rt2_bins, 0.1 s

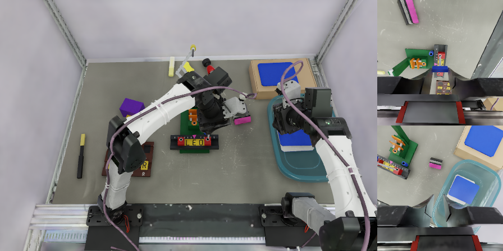R 272 -265 200, 64 31 -71, 43 -90 0, 30. L 277 -33 170, 3 -34 -94, -100 -7 0, 43. Camera -167 8 959, 49 4 -87, 1 -100 -4

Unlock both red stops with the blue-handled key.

0 128 128 128 128 128 128 170 128 128 128 128 128 128 164
